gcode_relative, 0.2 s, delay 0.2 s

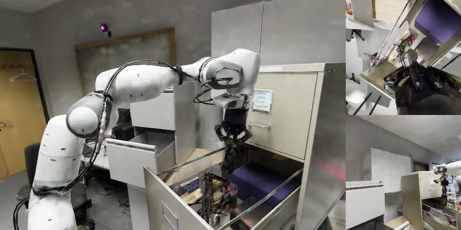R 454 -403 475, 0 14 -99, 25 -96 -13, 10. Camera -150 -576 768, 80 55 -25, 56 -83 -4

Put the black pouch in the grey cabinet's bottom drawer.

G91 G1 X0.3 Y-0.1 Z0.7 A0.0 B-0.2 C0.1 S0.0
